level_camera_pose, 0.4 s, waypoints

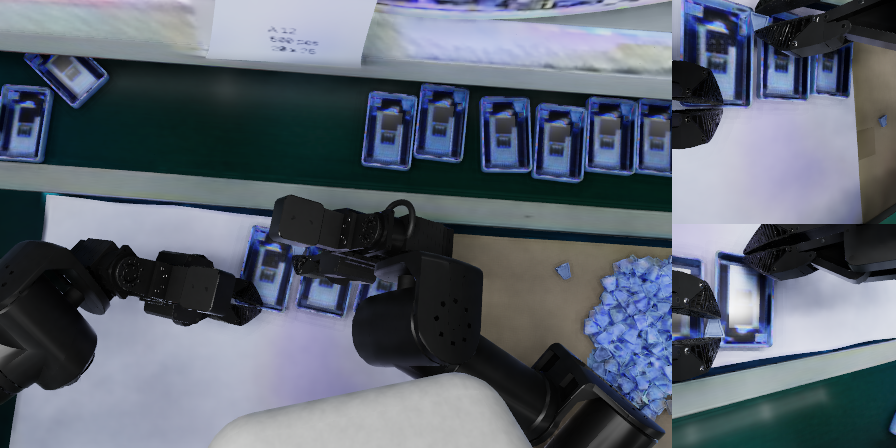R -48 907 124, -49 87 10, 19 0 98, 17. L -112 927 48, 57 81 -13, -21 0 -98, 2. Camera 953, 0 98 17, 100 0 0
R488727281451587510519500598017 L472732262557581487479500402002

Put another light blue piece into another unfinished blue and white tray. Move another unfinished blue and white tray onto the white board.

R487727283451587510520500598012 L472732262557581487479500402000
